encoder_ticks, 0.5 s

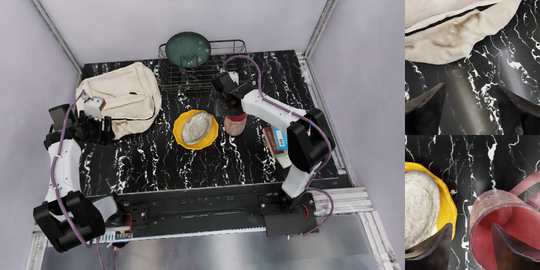R joints 32 98 75 -37 17 29, 354 -118 115, 56 0 -83, -2 -100 -1, 45. L joints 19 64 48 -37 26 30, 279 343 147, 66 -24 -71, -34 -94 0, 59. Camera -188 -5 932, 48 -1 -88, -7 -100 -2
2415,3167,2896,1632,2243,2381,45,2263,2776,2599,1627,2349,2391,59

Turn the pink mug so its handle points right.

2418,3174,2879,1640,2236,2376,0,2263,2776,2599,1627,2349,2391,60
